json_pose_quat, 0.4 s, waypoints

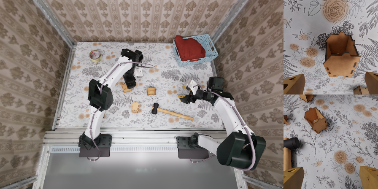R 293 -227 140, 37 69 -62, 87 -49 -3, 64. L 377 118 94, -8 19 -98, -90 -43 -1, 73. Camera 23 21 850, 33 0 -94, 2 -100 1
{"right": {"position": [0.293, -0.227, 0.140], "rotation": [0.232, -0.780, -0.448, -0.370], "gripper": 0.064}, "left": {"position": [0.377, 0.118, 0.094], "rotation": [0.059, -0.841, 0.530, 0.087], "gripper": 0.073}}

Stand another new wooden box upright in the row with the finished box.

{"right": {"position": [0.289, -0.239, 0.143], "rotation": [0.198, -0.808, -0.417, -0.366], "gripper": 0.065}, "left": {"position": [0.372, 0.122, 0.092], "rotation": [0.062, -0.835, 0.537, 0.106], "gripper": 0.074}}
